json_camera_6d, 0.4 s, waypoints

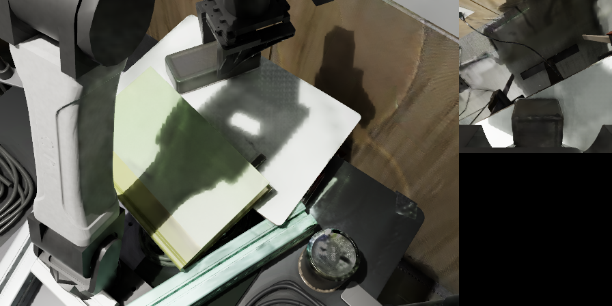R -21 -130 655, -2 47 88, 40 81 -42, 42. Camera 586, 1 -46 -89
{"arm": {"position": [-0.021, -0.130, 0.655], "rotation": [0.915, -0.346, 0.209, 0.403, 0.811, -0.424], "gripper": 0.042}}

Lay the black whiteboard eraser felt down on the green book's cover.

{"arm": {"position": [-0.021, -0.150, 0.604], "rotation": [0.917, -0.344, 0.204, 0.399, 0.813, -0.423], "gripper": 0.038}}
